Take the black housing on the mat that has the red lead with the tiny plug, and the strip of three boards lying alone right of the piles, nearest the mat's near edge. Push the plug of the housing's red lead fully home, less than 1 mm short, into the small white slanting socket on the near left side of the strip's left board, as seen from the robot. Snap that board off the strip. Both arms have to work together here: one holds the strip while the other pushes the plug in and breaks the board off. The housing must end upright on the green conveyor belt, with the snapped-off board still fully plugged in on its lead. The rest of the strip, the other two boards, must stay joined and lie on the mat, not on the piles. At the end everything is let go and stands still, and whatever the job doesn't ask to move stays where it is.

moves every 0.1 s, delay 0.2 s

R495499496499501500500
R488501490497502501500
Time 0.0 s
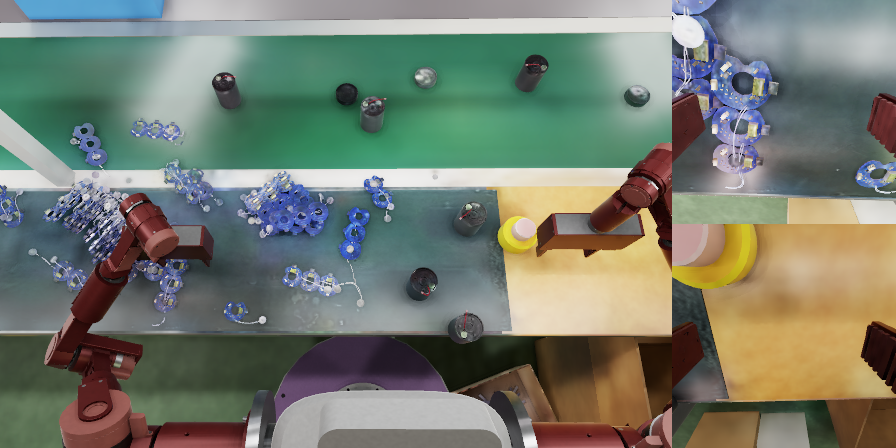C571 R619758323502600498600498498092e677730279 L413770321498600496600502501092e369749270

R476501483494505502500
R467500476491507502500
R461498471490507502500
R457498469489508503500
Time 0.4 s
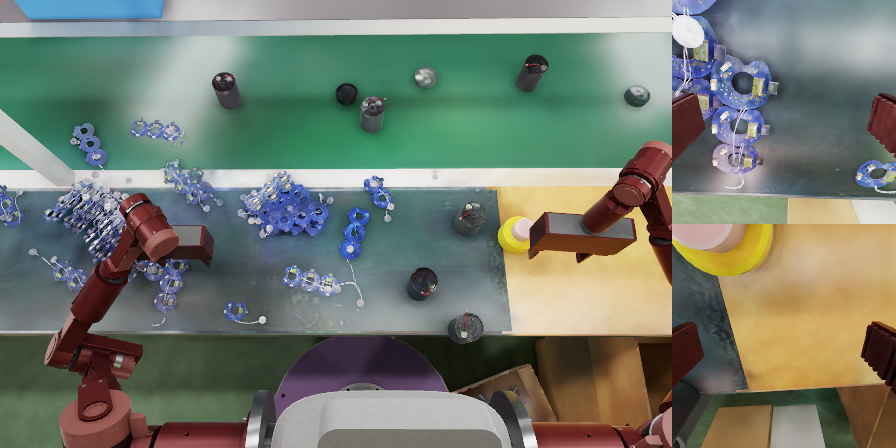C571 R610756318499600491599500489092e672732283 L413770321498600496600502501092e369749270

R456498469489509503500e477507516
R456498469489509503500e481503514
R457497469489508503500
R457497468489508503500
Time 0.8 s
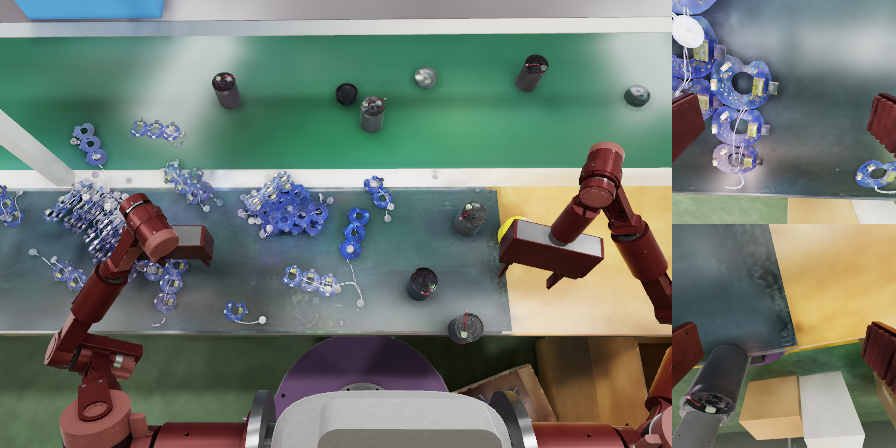C571 R592755305492597475596501472092e661737290 L413770321498600496600502501092e369749270

R460498470491508503500e482507507
R464498472491507503500e488503506
R475499480493504502500
R485500487496502501500
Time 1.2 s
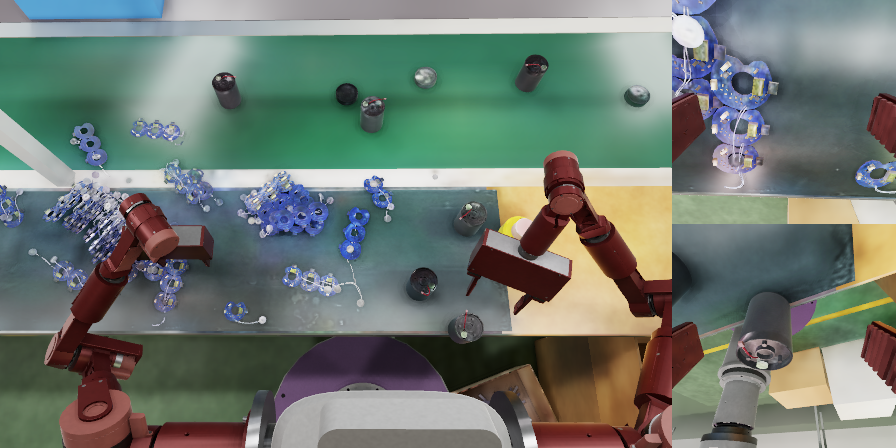C571 R575753294483592464591501459092e652740294 L413770321498600496600502501092e369749270

R493501492
R498502496
R500502497e504498500
R500502496e504498500
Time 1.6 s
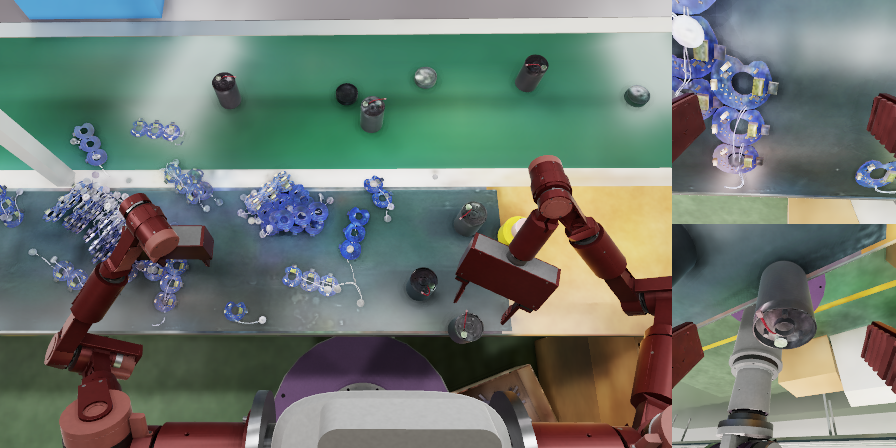C571 R571752291481590462590500457092e650740295 L413770321498600496600502501092e369749270

R500502497
R500501497
R500501498
hold
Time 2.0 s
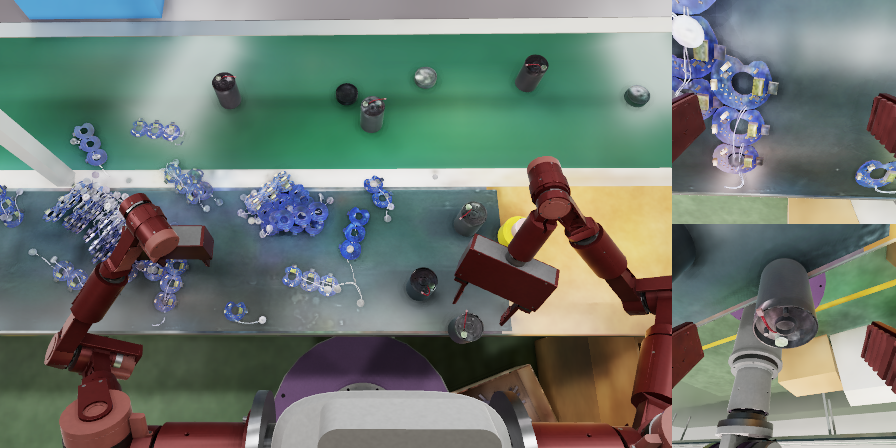C571 R570753291481590461590500457092e650740295 L413770321498600496600502501092e369749270

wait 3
R498506496500498500492
R496512492500496500492
R495520487500494500500
R494526485500494500500
R494526486500497500500
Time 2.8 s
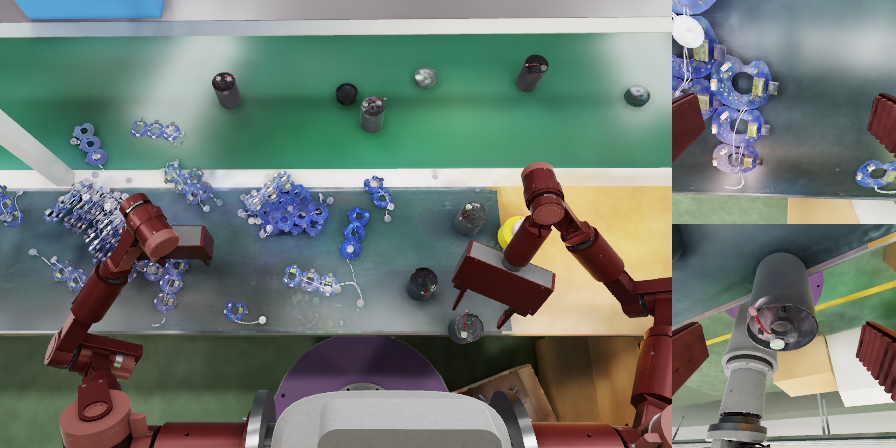C571 R569758287483590460593500462086e650742293 L413770321498600496600502501092e369749270

R495524488
R498517491e507503492
R499511495e506500496
R500505498500500500461
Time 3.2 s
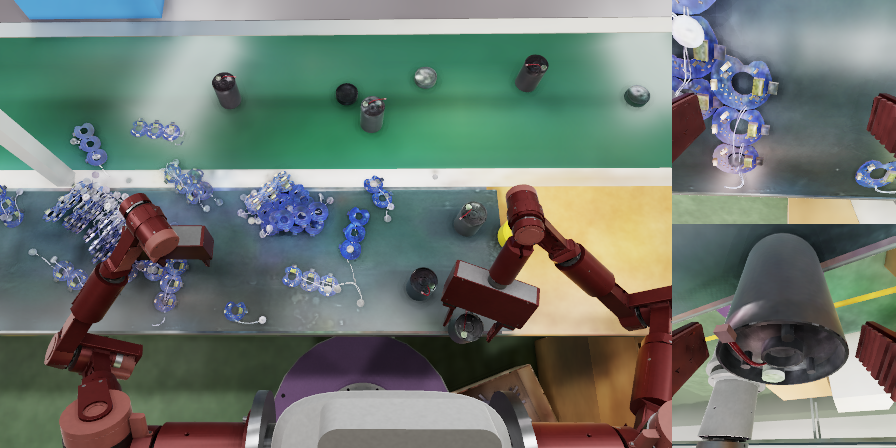C571 R567768282485590459594500465086e651746289 L413770321498600496600502501092e369749270

R500501499500500500461
R500500500500500500483
R500500500500500500489
R500500500500500500489
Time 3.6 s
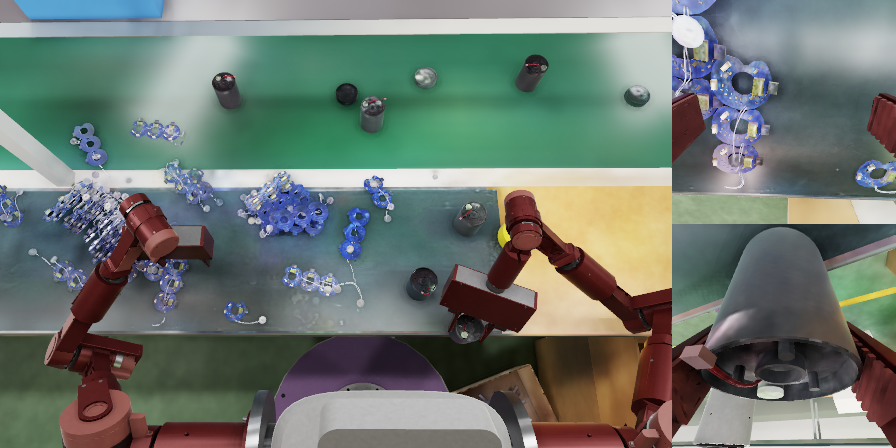C571 R567769282484590459594500465059e652746289 L413770321498600496600502501092e369749270

R500500500500500500489
R500495502
R500491504
R501488518500502500490
R502485531500504500490
R501488547500507500490
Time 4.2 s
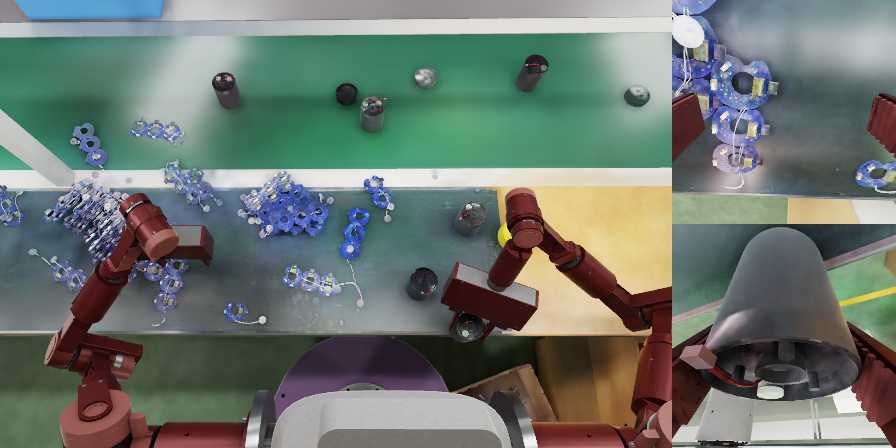C571 R567766285484590459593500464059e651744291 L413770321498600496600502501092e369749270

R500493559500509500490
R494497561500511500490
R488498560500513500490
R476499553500514500490
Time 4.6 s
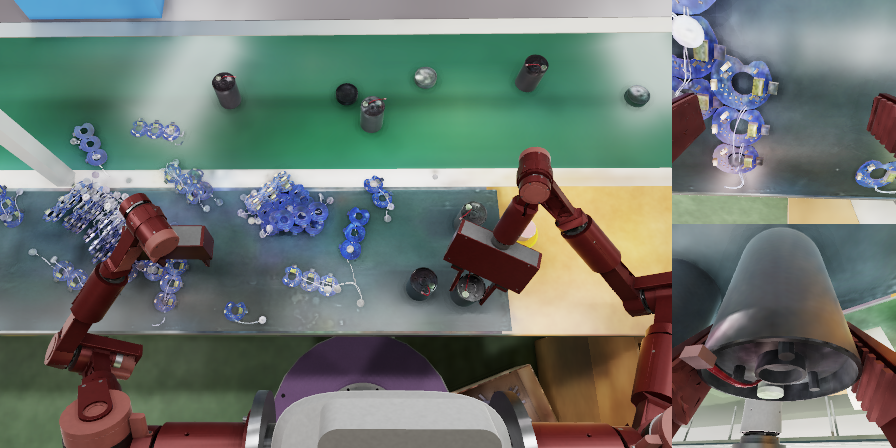C571 R566762308479590461588500452059e648739297 L413770321498600496600502501092e369749270

R465499547500515500490e465500517
R453500532500515500490e456506513
R444500519500514500490
R442500502500513500490
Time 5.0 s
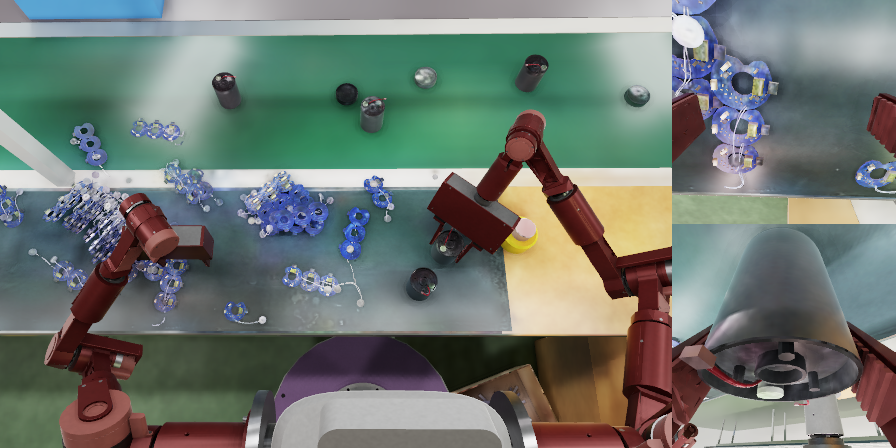C571 R552762329471590468574500432059e637737304 L413770321498600496600502501092e369749270

R442500488500513500490
R450501477501511501490e460522490
R458504469501509500490e462527483
R471505474499505500490
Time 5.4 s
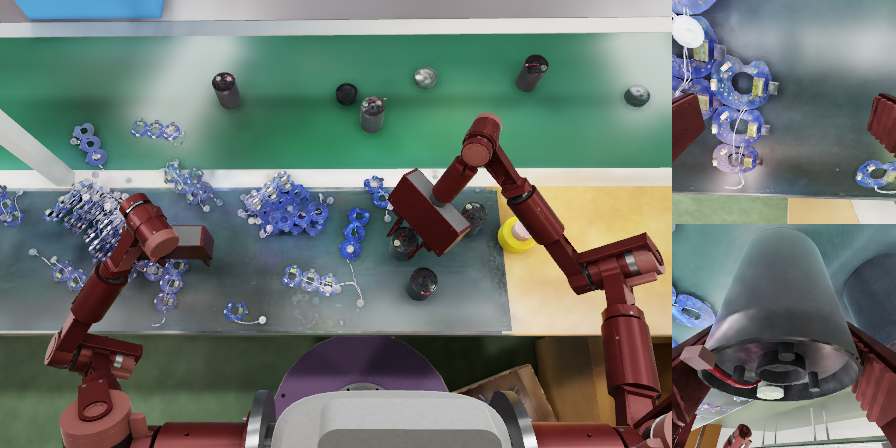C571 R528762325465590475559500419059e622741305 L413770321498600496600502501092e369749270

R484504482500502500490
R493502491
R498501498e496505496
Re497504497
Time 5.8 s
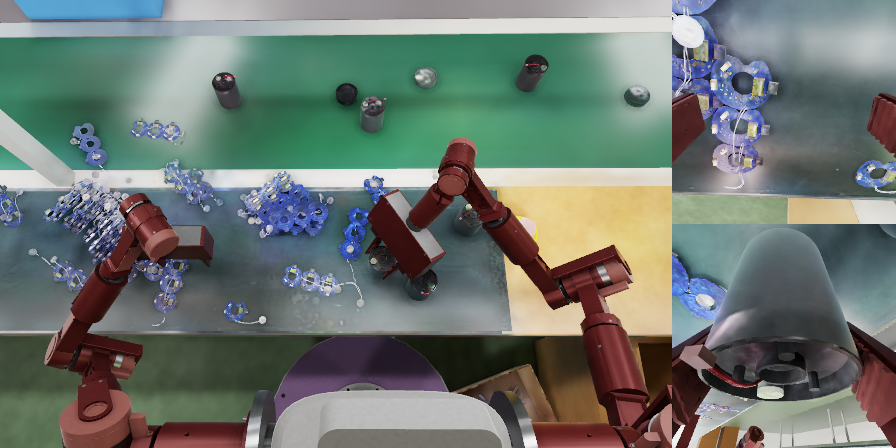C571 R520764317464590477554500416059e614747301 L413770321498600496600502501092e369749270

hold
hold
hold
R500504500
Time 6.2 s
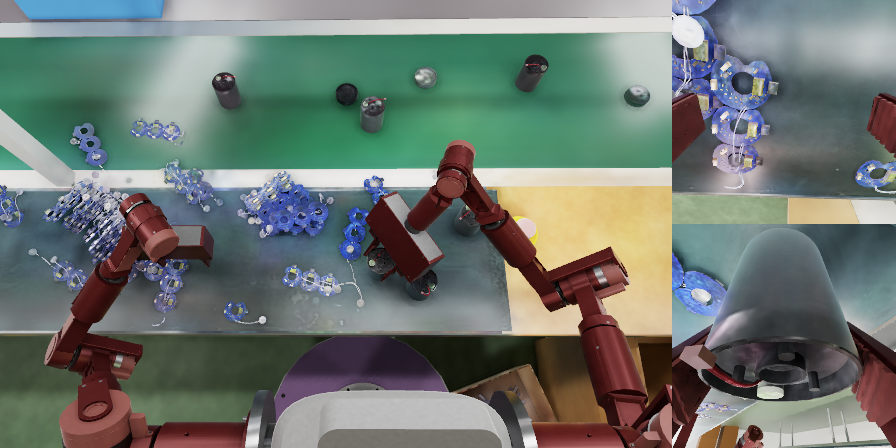C571 R520764317464590477554500416059e613748300 L413770321498600496600502501092e369749270

R500508499
R500510499
R499512499
R500509500e495509491
R500505500e494509491
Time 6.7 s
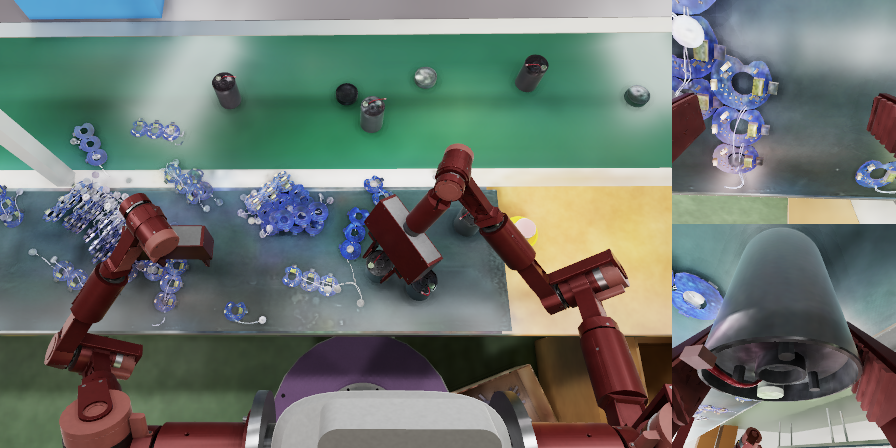C571 R519768316463590477555500416059e613750299 L413770321498600496600502501092e369749270

R499502500499500501523
R500501500500500500523
R500501500500500500507
hold
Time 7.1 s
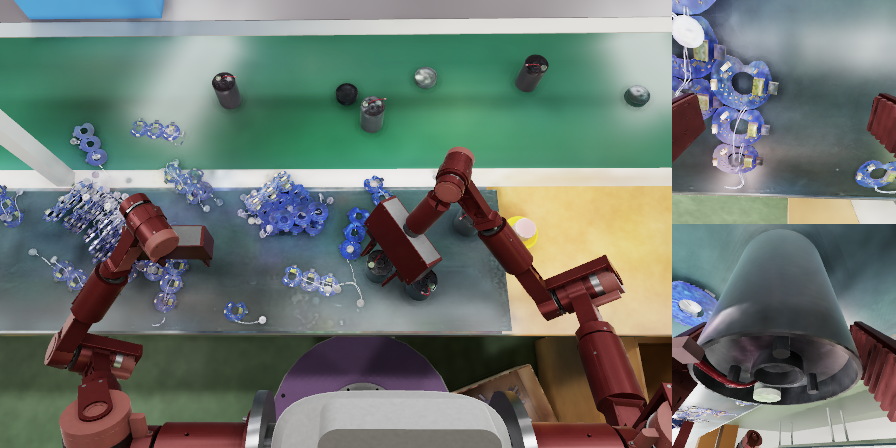C571 R519769317463590476554500416081e612752297 L413770321498600496600502501092e369749270

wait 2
R501493500
R503487501
R502474502500501500500
R500462502500502500500
